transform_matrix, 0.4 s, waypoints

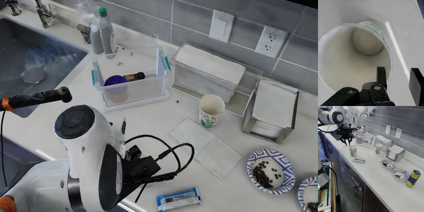R 271 282 142, 16 -2 -99, -98 15 -16, 28. Camera 156 31 851, 40 40 -83, 71 -71 0
matrix: -0.149 -0.976 0.161 0.271 -0.989 0.148 -0.019 0.282 -0.005 -0.162 -0.987 0.142; gripper: 0.028

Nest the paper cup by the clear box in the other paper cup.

matrix: -0.168 -0.974 0.152 0.281 -0.986 0.166 -0.024 0.278 -0.002 -0.154 -0.988 0.100
